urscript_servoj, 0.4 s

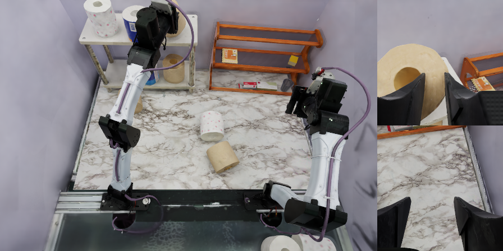R joints -16 62 78 -51 -2 -1, 286 -378 303, 78 -19 -59, -24 -97 0, 64. L joints -21 123 145 -13 0 0, 579 87 483, 93 -34 14, -35 -94 0, 28. Camera -159 39 958, 49 -1 -87, -1 -100 0
servoj([-0.2807, 1.0876, 1.3570, -0.8954, -0.0327, -0.0178]) # right
rq_move(73) # right
servoj([-0.3589, 2.1539, 2.5269, -0.2244, -0.0079, -0.0085]) # left
rq_move(175) # left

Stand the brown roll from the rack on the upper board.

rq_move(74) # right
servoj([-0.3589, 2.1444, 2.5080, -0.2124, -0.0064, -0.0114]) # left
rq_move(255) # left
